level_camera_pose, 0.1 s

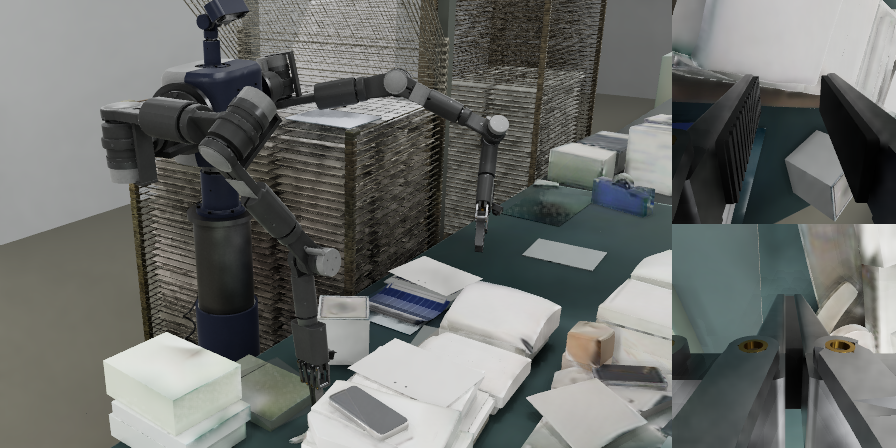R -38 913 1348, 11 99 -13, 61 -17 -77, 0. L 390 735 1851, -18 71 -68, -19 -71 -68, 32. Camera 951, 0 34 94, 100 0 0
R490728587511599487561483423000 L597684713482571432481429432032

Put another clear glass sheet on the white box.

R490728587511598487561482423000 L597684713482571432481429432033
